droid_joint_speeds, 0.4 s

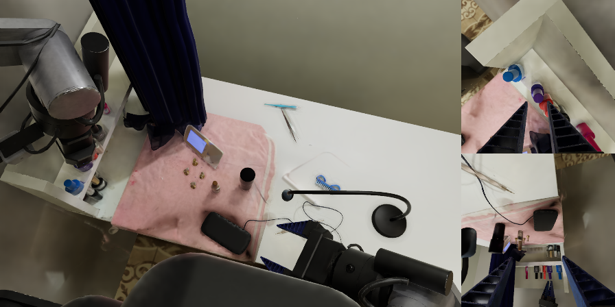R joints 8 -54 11 -141 -74 56 51, 229 -78 119, 21 69 -69, -96 28 0, 74. L joints 43 139 43 -114 109 77 -93, 297 361 208, -18 34 -92, 67 73 14, 30. Camera 140 -6 818, 36 9 -93, 23 -97 0

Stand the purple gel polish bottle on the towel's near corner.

[0.00, 0.00, 0.00, 0.00, 0.00, 0.00, 0.00, 0.27, 0.19, -0.02, -0.03, 0.04, -0.07, -0.20, -0.06, 0.70]
